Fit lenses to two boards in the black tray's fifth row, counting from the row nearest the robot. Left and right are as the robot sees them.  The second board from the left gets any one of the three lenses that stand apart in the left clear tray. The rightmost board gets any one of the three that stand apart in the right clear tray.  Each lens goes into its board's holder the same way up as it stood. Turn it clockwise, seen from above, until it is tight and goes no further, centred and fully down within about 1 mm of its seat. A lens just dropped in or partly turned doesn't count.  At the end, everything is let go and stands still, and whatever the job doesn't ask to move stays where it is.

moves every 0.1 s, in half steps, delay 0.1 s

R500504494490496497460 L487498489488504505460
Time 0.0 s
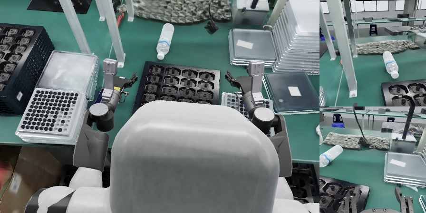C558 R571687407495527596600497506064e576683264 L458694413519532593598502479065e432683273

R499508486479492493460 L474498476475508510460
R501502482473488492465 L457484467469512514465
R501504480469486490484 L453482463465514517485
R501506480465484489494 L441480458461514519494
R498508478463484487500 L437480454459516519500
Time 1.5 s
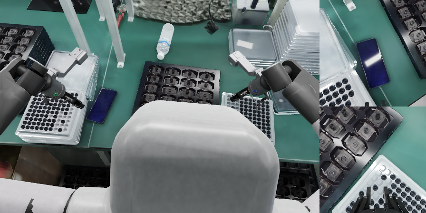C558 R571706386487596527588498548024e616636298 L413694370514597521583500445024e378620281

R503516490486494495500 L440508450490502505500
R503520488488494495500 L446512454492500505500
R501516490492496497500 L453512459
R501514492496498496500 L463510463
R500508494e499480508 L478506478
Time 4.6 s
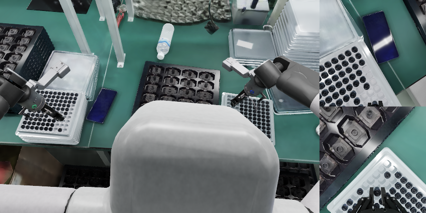C558 R571713385490598518586499552013e613620307 L401699363512598517583500444014e377612275

hold
hold
hold
hold
hold
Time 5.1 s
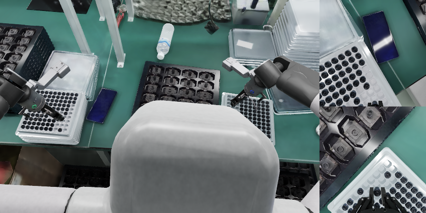C558 R571713385490598518586500551013e613620308 L401698363512598517583500444014e377612275

hold
R485494511500486500500
R470490522500474500500
R453486540500460500500
R445488546500452500500
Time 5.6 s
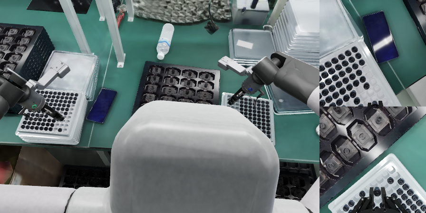C558 R565712388486598515575501566013e608618312 L401698363512598517583500444014e377612275

R440492551502448498500
R436498553502444498500
R438508551500446498500
R444516550500450498500
R457526537500458498500
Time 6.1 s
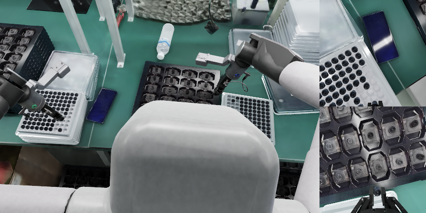C558 R549712402479598507532500595013e589616326 L401698363512598517583500444014e377612275

R468534524500466496500
R485524511500482498500
R494512502
hold
hold
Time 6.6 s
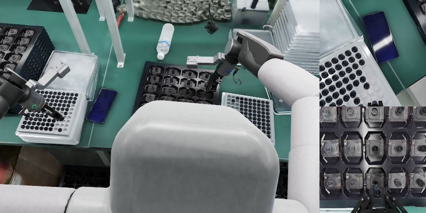C558 R546716404479598504521500598013e579620330 L401698363512598517583500444014e377612275

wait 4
R496506498
R492512497
R492514499
R494514498
R496514500
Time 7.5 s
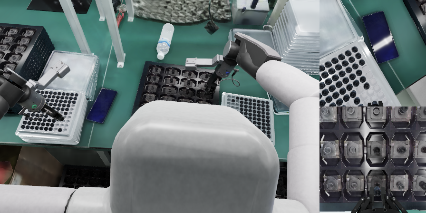C558 R545718403480598504521500598013e579621330 L401698363512598517583500444014e377612275

R496512502
R498510500
R500510498
R502508498500542500500
R504506498500582500500
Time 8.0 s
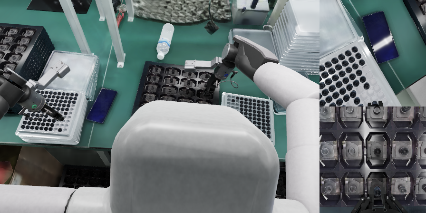C558 R544721404481598509542500591013e580624329 L401698363512598517583500444014e377612275

R501502492500584500500
R501502492500578502500
R497504492498568502500
R496504494498562504500
R494504494498558504500
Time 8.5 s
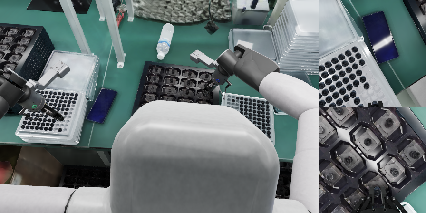C558 R545721404491598519586498551013e587630325 L401698363512598517583500444014e377612275

R495506492498556504500
R493506490498558502500
R491506491498562502500
R489506491498574502500
R489504493498580502500
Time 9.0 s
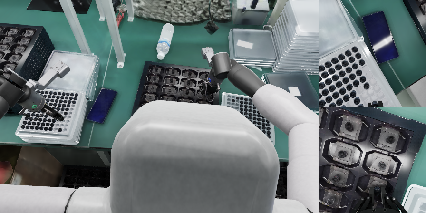C558 R546722403503598521600499494013e584642322 L401698363512598517583500444014e377612275

R490504497500588502500
R492504501500596502500
R490502501498556504514
R490500503498512504511
R496494502500500502515
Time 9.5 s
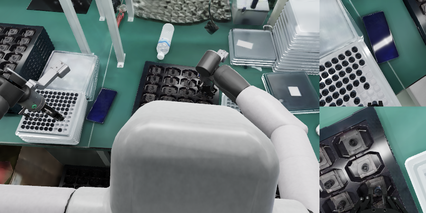C558 R545723403512598517581500441024e576646323 L401698363512598517583500444014e377612275

R498490502500500500508
R498484500500466500505
R498480498500432502500
R510480495502418500500
R514480495502414498500
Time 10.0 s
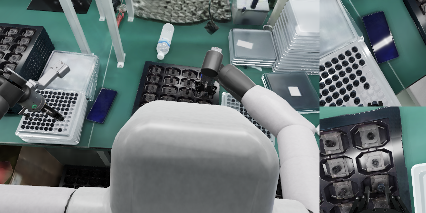C558 R544719403502598521599501487031e582643322 L401698363512598517583500444014e377612275

R514486495500414498500
R516492499500414498500
R516496497500416498500
R514496495498408498500e516396525
R518496493498394496500e500382532
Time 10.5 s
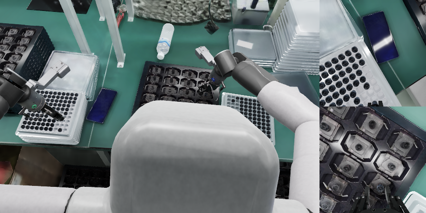C558 R542719404487597521589501546031e588634323 L401698363512598517583500444014e377612275

R525494490497378492500e484388533
R527494488495368490495e462410535
R527496484493362486495e440438536
R535496479491398483500e450460526
R539496479491440483500e467476516
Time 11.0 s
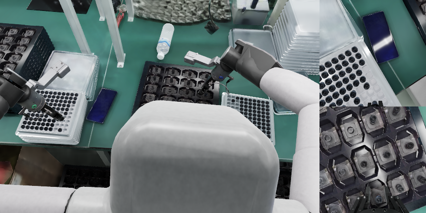C558 R542719403478597509537500593027e585623328 L401698363512598517583500444014e377612275

R520494501497488492500
R502496504
R498496502
hold
hold
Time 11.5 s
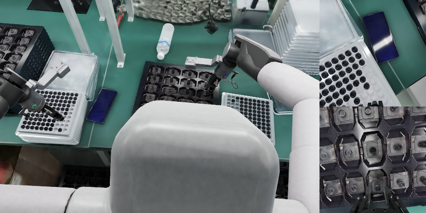C558 R545718403481598506531500595027e581621329 L401698363512598517583500444014e377612275

hold
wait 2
R500508500500500500495
R502518502500500500495
R502522502500500500494
R502520500
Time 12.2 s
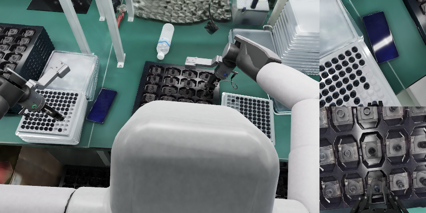C558 R545720404480598506532500595021e580622329 L401698363512598517583500444014e377612275

R500512498500498500491
R502506498500500500491
R502504500500500500492
R504502498500500500494
R504504498500536500495 L517498509502500498500
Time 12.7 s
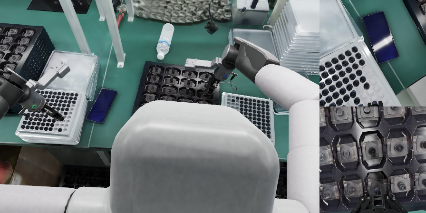C558 R545721404480598507531500595013e581624329 L401698363512598517583500444014e377613275

R506506496500574500495 L531496516
R503506492500578500506 L552496522506500496500
R501508490498568502500 L560496526508500495500
R497508492498562502500 L566498527508498495500
R495508492498558502500 L573498533508498493500
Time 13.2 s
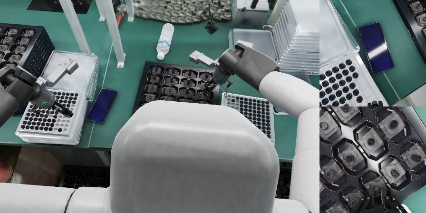C558 R546721404491598519585498552013e586632325 L414698369514596523584501446014e378619280

R493508492498554504500 L581500534508496493500
R493510492498554504500 L585500538510494493500
R491510491498556504500 L593502537508492493500
R489510489498560504500 L595504537508488493500
R489510489498572502500e480524497 L601504541508486495500
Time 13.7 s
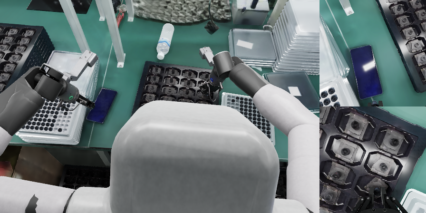C558 R547721404501598522600499500014e583644322 L434698379515594531589501455014e384632291

R487510489498580502500e472516504 L603506543506484496500
R487510493498584502500 L608508544504482496500e552544578
R486510495498592504500 L606510544502480496500e556526584
R486508497498554504514 L602508545500476500500
R486506497498512502511 L604510547500474500500
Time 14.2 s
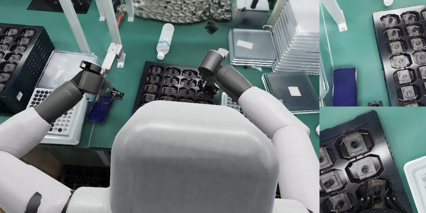C558 R545722404513598517581500441017e577647322 L456700389510593536596500473014e396642307

R496500500498500500514 L606514544498472500500
R502494502500500500508 L603518541494470500500e594500585
R508472501504498498505 L601520539492468499500e600486581
R516456499508496495500 L589516544494466502500
R542446497513494491500 L587520538492464501500
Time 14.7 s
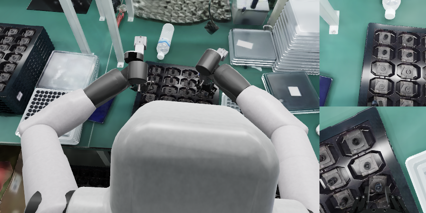C558 R545718403513597519582501443031e580645322 L480705399500595532600500503014e420645326

R562446493515492489500 L583522536492466501500
R577454488515492489500 L571522537492466501500
R581460486517492489500 L568526531490466499500
R585468486517492489500 L560528526492468499500
R581478482513492491500 L556528522492470499500
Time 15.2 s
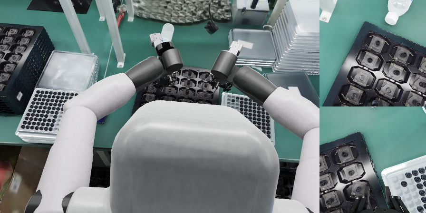C558 R562706401519592535586501449031e597639316 L498711407492597523595500533014e448640335

R573484485511494491500 L543526519494474498500
R563488487510494493500 L537524515496476496500
R535496491506498496500e529480482 L519516509498486498500
R516500495e512484495 L504504502
hold
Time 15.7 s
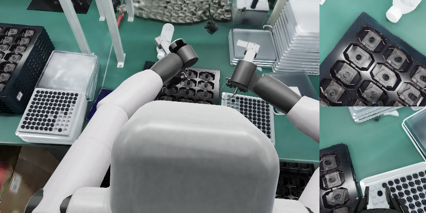C558 R573704399522588541588500453031e607636309 L506716410491598519588499547014e467637335

hold
hold
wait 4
L496506504
L490512507
L492516507
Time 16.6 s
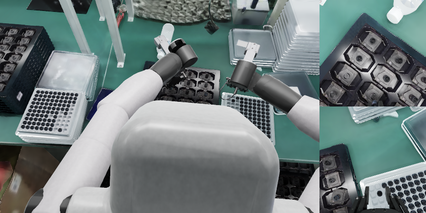C558 R573704399523588542588500453031e608636309 L505717411491598519588499547014e467637335

L496516504e518502495
L500512502
L502514498
L500514498
L498514498
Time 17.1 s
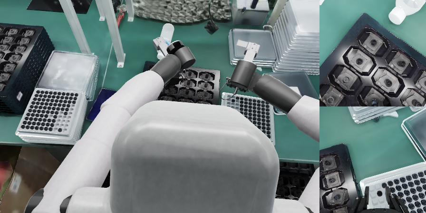C558 R573704399523588542588500452031e608636309 L504720412491598519588499547014e467637334

L498510496498540502500
L500508494498582502500
L496508494500590500500
L494506494500584500500
L494506494498572502500e458494505
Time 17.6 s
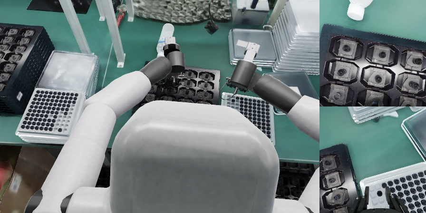C558 R573704399523588542588500452031e608636309 L505721412505598521598499481014e456637337

L494506496498564502500e474486506
L496506496498558500500
L492506497498554502500
L492506497500554504500
L492506495500556504500
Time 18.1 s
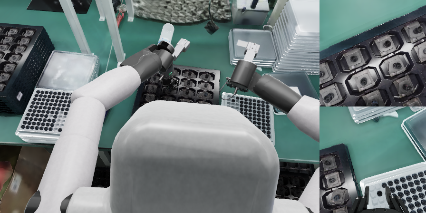C558 R573704399523588542588500452031e608636309 L505721411514598517578499438014e451631339

L492506495500562502500
L489508493498568504500
L492508495500576504500
L494510496500582504500
L494508498498548504514
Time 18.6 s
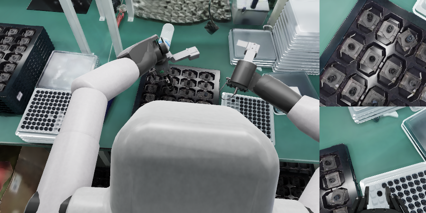C558 R573704399523588542588500452031e608636309 L505721411522597505522500402014e454625340

L496504502500512504511
L498498502500500502515
L500494500500500502508
L498488498500466500505
L496484494500434500500
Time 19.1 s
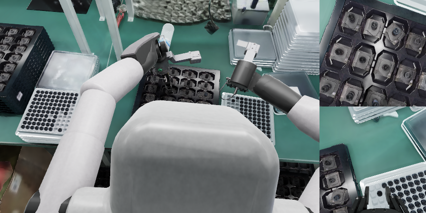C558 R573704399523588542588500452031e608636309 L504721411519598508535501406031e455627339

L495478488498422498500
L503480488498418498500e451548492
L507492485498416496500e472584480
L511500481495410492500e496592474
L505504482494398494500e518582475
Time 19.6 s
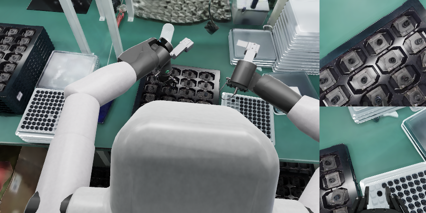C558 R573704399523588542588500452031e608636309 L504717412512597520579502439031e449631339

L499504480492384497500e538570475
L498506474490370499500e561556478
L496512466486360499500e581538480
L495516462482362499495e601514483
L504516466484382497495e619484483
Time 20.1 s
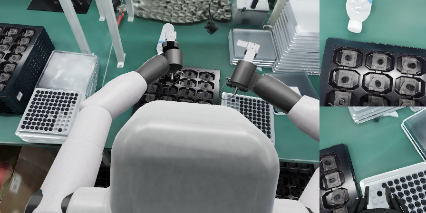C558 R573704399523588542588500452031e608636309 L503717413494597523597500525030e457639335

L515508485494446496500
L504498498498488500500
hold
hold
hold
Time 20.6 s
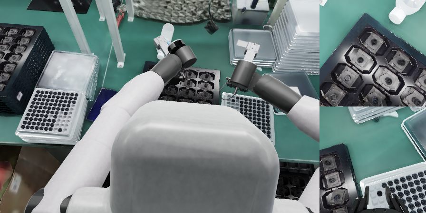C558 R573704399523588542588500452031e608636309 L504718411490598518588500547027e469638334

hold
L502510500500500498495
L502518502500500498495
L498522500500500500494
L496518500
L498510502500500504491
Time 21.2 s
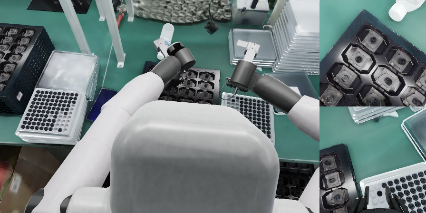C558 R573704399523588542588500452031e608636309 L505721411492598519588499547019e469638334

L498502502500500504491
L496500502500500502492
L496500502500500502494
L496502500500540502495
L498504498500582502495
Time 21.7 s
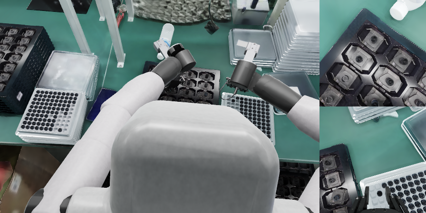C558 R573704399523588542588500452031e608636309 L506721411495598521596499528013e465638335

L490508497498590502506e420522506
L490506495498584502500e438512505
L493506492498570498500
L492506497498562500500
L492504497498558502500
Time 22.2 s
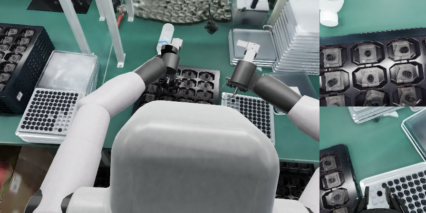C558 R573704399523588542588500452031e608636309 L505722411509598520593499464014e452637337

L492504497498554502500
L490506497500554502500
L490506497500556504500
L488506497500562504500e511454511
L488506495498566504500
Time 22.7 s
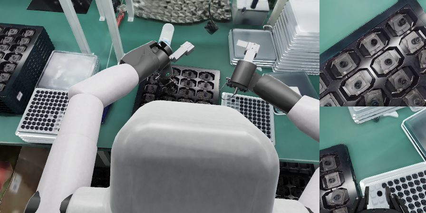C558 R573704399523588542588500452031e608636309 L505722411519597512557499418014e452629339

L488506497500576506500
L492506499500584506500
L494504498498550504514
L498504500498510504511
L500500500500500502515
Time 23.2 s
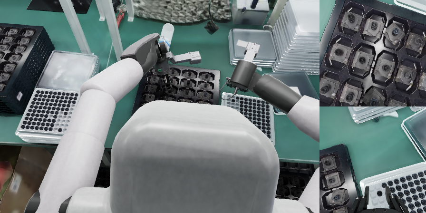C558 R573704399523588542588500452031e608636309 L505722411521598504517500402024e458626339

L500494500500500500508
L498476500502496496505
L498462500501490490500
L494446494501486486500e412466508
L489442491503484486500e402470501
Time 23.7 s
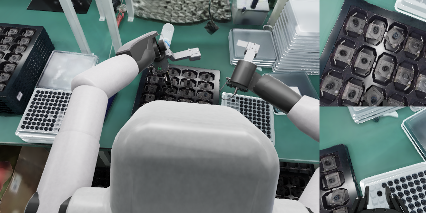C558 R573704399523588542588500452031e608636309 L504716411524597507523501403031e450621340

L493446482503486482500
L488458477501490486500
L489480483500494494500
L495494492
L500502496
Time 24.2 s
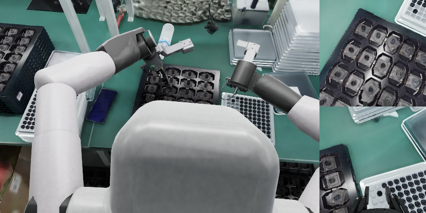C558 R573704399523588542588500452031e608636309 L502707408532594511531501405031e434617340

hold
hold
hold
hold
hold
hold
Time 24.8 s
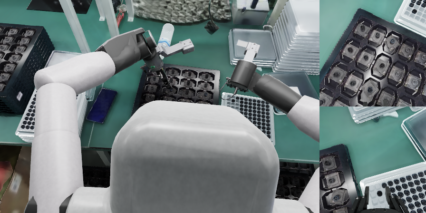C558 R573704399523588542588500452031e608636309 L502707407532594511531500405031e434617340

hold
hold
hold
hold
hold
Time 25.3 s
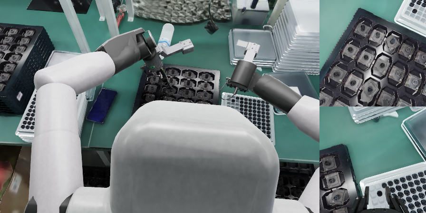C558 R573704399523588542588500452031e608636309 L502707408532594511531500405031e434617340

hold
hold
hold
hold
hold
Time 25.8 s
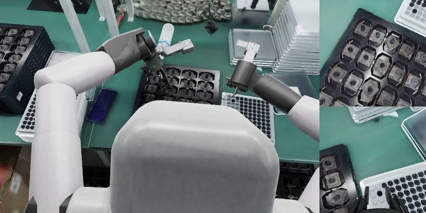C558 R573704399523588542588500452031e608636309 L502707408532594511531500405031e434617340

done
